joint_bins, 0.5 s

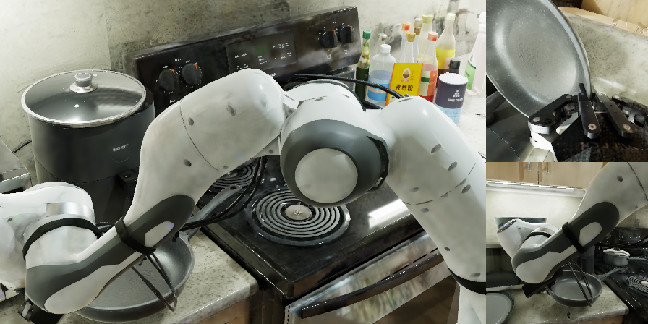R joints 32 40 5 -85 -36 115 52, 627 317 37, 23 -43 -87, 0 90 -44, 10. Camera -144 716 791, 58 -65 -50, -75 -67 0

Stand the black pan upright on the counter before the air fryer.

128 137 128 132 127 133 131 0
